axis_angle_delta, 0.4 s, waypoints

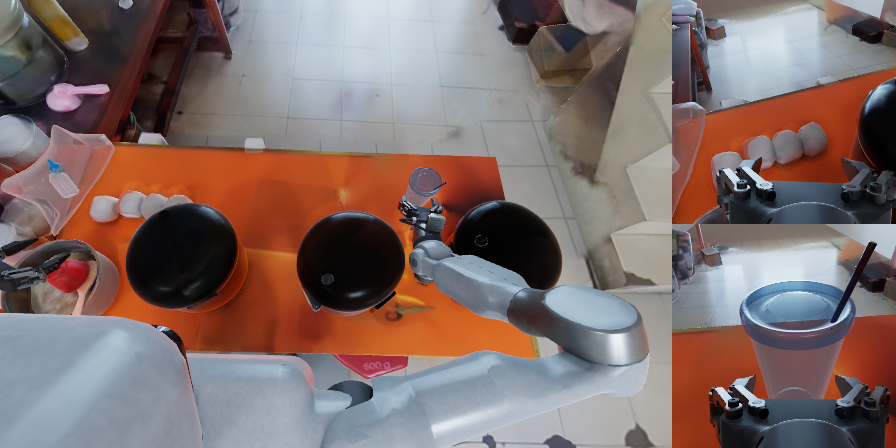R 567 -451 67, 85 -9 -53, -10 -99 0, 89. L 298 459 267, 76 -29 -59, -37 -93 -2, 89. Camera 107 -175 931, 38 -1 -92, 3 -100 2

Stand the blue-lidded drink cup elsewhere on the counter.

right position: 1.9 0.0 -1.1; rotation: 0.20 -0.21 0.96 0.2
